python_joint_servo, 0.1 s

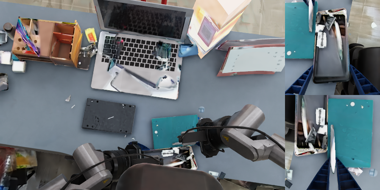R joints -42 -61 68 -104 109 -56 35, 261 -162 37, -10 28 -96, 96 28 -1, 12. L joints 6 28 -45 -117 -152 -54 -54, 164 -3 19, 16 -57 -81, -97 -24 -2, 81. Camera 143 12 1163, 22 3 -98, 14 -99 0
right.servo_j([-0.732, -1.059, 1.185, -1.815, 1.901, -0.976, 0.607])
right.gripper.move(0.012)
left.servo_j([0.111, 0.496, -0.792, -2.038, -2.645, -0.951, -0.944])
left.gripper.move(0.081)

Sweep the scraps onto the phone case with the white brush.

right.servo_j([-0.723, -1.054, 1.190, -1.813, 1.914, -0.968, 0.608])
right.gripper.move(0.009)
left.gripper.move(0.040)
